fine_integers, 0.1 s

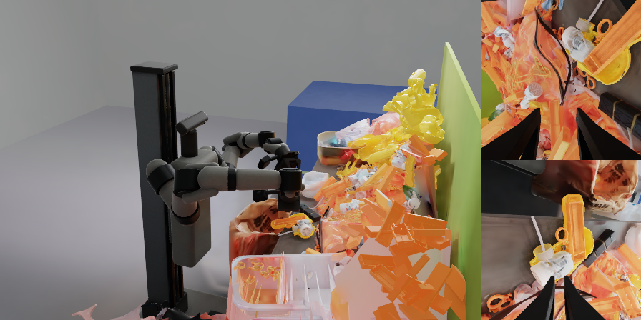R 425 -89 121, -18 57 -80, -26 76 59, 8. L 394 93 146, 60 -61 -52, -42 32 -85, 31. Base. Camera 869 -1565 847, -36 87 -34, 92 38 0
42533,-8884,12059,4675,-28630,-9455,806,39395,9333,14603,-10271,22565,-13092,3109,0,0,0

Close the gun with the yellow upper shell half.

43216,-9920,11793,3856,-27607,-10768,0,40372,11303,15842,-11625,21497,-13803,4828,0,0,3
